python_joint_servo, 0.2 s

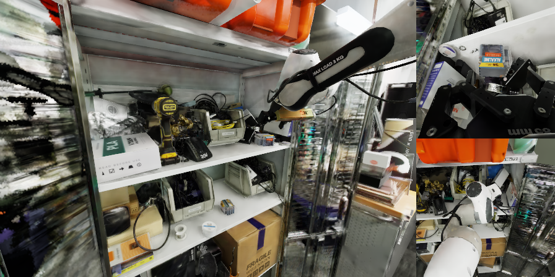R joints 1 4 -12 -110 -15 149 19, 696 -161 410, 53 -26 -81, 35 93 -7, 88. Camera 166 448 529, 86 -46 -22, -47 -88 1
arm.servo_j([0.010, 0.065, -0.216, -1.927, -0.270, 2.607, 0.332])
arm.gripper.move(0.088)

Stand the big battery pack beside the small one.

arm.servo_j([0.009, 0.088, -0.220, -1.897, -0.268, 2.610, 0.329])
